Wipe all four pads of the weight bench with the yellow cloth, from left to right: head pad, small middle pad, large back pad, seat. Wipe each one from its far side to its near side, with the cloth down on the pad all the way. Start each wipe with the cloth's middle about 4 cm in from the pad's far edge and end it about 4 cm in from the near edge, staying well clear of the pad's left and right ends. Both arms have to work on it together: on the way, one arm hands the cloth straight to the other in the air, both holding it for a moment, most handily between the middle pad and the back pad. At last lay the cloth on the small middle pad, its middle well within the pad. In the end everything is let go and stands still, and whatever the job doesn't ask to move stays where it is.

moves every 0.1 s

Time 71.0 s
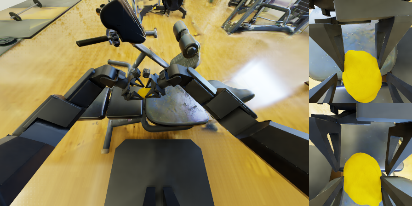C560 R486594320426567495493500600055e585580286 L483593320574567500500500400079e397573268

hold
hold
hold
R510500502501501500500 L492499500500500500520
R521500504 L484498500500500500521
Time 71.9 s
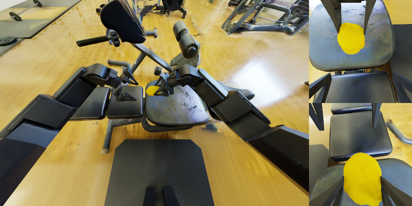C560 R499595327426567505508501600055e594579280 L474591321575567500499501400099e391569265

R526501523502513501500 L466500506499494501500
R530503525500513500500 L462500507499492502500
R529505526500513500500 L462503506498489501500
R529507530500514500500 L464503506498487500500
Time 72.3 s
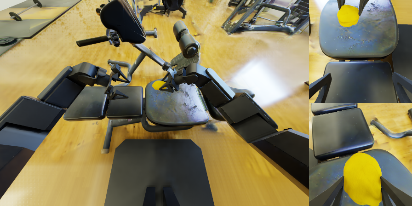C560 R506595335427566517522499598055e598580277 L464590323575566507508501400099e386566261

R529510529499514499500 L464504505499487501500
R529512530499514499500 L463504506499487502500
R527512530500514500500 L464503506499487502500
R527514530499514499500 L465503506500487502500
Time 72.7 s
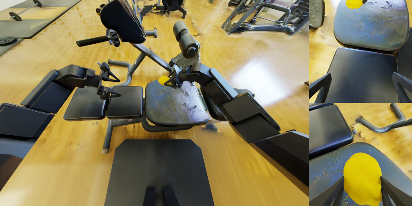C560 R516599348431566532541499591055e600580276 L451590326573566521528500404099e381564252

R526516529499513500500 L465504507499487502500
R526516531499514500500 L465504507499487502500
R525517530499514499500 L465504508500487502500
R522519528499515500500 L461506508499486503500
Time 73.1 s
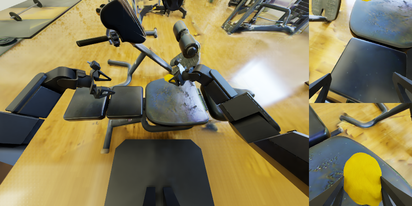C560 R526605359439566544558499582055e600580275 L440591330568566533544500410099e379563245

R517521527499515501500 L460507509498485502500
R511519520499512501500 L466505508499488502500
R509524513498514501500 L465506508499486502500
R509526513499517500500 L463506510499482502500
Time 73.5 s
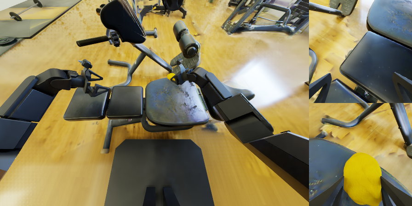C560 R531613368450566556574498567055e596583275 L428592335560566546562499421099e377563240

R503525505499512501500 L464507508498481502500
R499519501499506501500 L470505506499482502500
R501511492499503500500 L478502504500483502500
R502512482498502500500e499513482 L487500502501484501500
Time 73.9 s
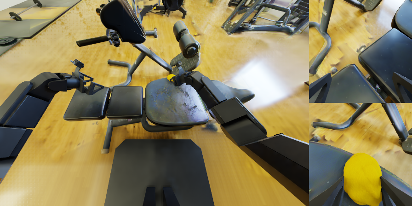C560 R531616370454564561579499561055e593586273 L416594338545567559580498440099e377564235

R502511467e504516471 L497499499501493501500
R501511459 L506500497
R499510466 L503499499
R505510467 L503499499
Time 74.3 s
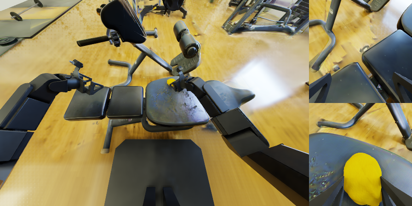C560 R530616358453563561580500561055e595591262 L415594338540567562584499446099e378565233

R507511463497501498500 L502499499
R506510459 L503499499
R505510459 L502499499
R505510458
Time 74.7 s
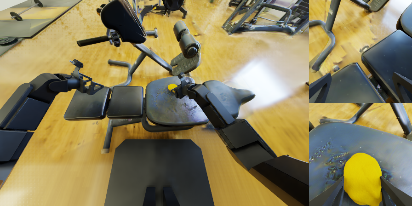C560 R531616344454564562580500560055e599594251 L415594338540567562584500446099e378565233

R505510460
R506510460
R506510458
R506510459498499498500
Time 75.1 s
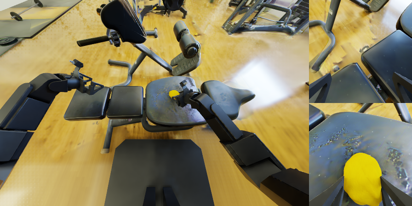C560 R532616330454563562580500560055e602595239 L415594338541567562584500446099e378565233

R505510459
R506510459497500498500
R505510459497500498500
R505510459497500498500e505498463
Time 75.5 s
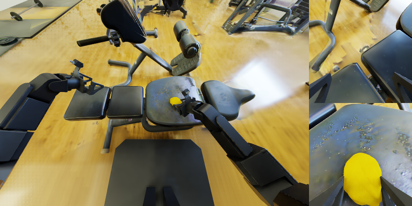C560 R533617317454563562580499560055e605594227 L415594338541567562584500446099e378565233

R505510458497500499500e505496461
R504510459497500499500
R505510459497500498500
R505510458497500498500
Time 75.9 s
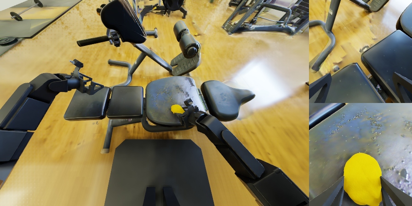C560 R533617303454563563580500560055e607592215 L415594338541567562584500446099e378565233

R505510465496500498500
R505510470496500498500
R506510473497500498500
R505503479497500498500
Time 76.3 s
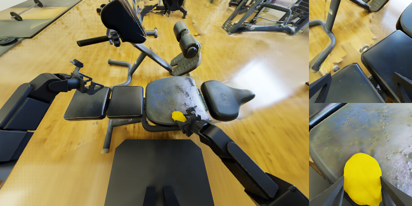C560 R533617293453564561580501560055e608590206 L415594338541567562584500446099e378565233

R505497489497500497500
R504491497
R503488500
R503487502
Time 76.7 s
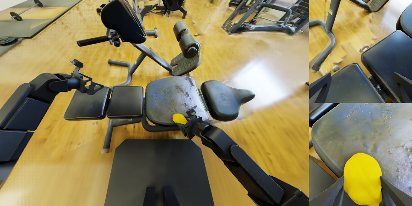C560 R534616290455567559580501560055e609589205 L415594338541567562584500446099e378565233

R502487503
R503488502
R503487503
R503487503
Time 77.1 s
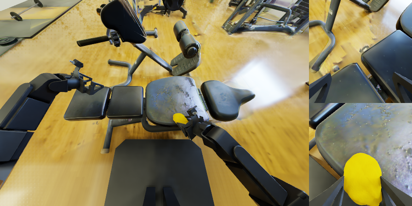C560 R534613289455567558580501560055e609589205 L415594338541567562584500446099e378565233

R503488504
R503491505
R503494505
R503495505
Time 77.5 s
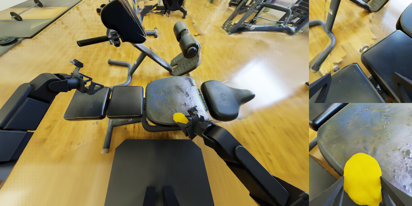C560 R534612290455567559580501560055e609589205 L415594338541567562584500446099e378565233

R503496504
R503495504
R502496503
R501498502
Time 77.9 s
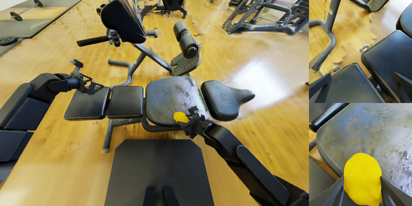C560 R534611291455567560580500560055e610588206 L415594338541567562584500446099e378565233

hold
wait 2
R508498507500503500500
R516495515500507500500
R523494523501508500500
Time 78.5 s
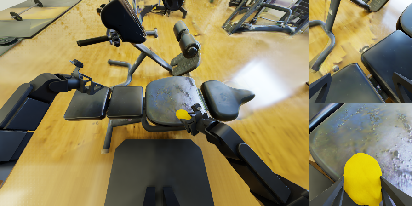C560 R538609294458566562583501555055e610588207 L415594338541567562584500446099e378565233

R525496525500507500500
R528499525500506498500
R529502526500506498500
R529504526499507499500
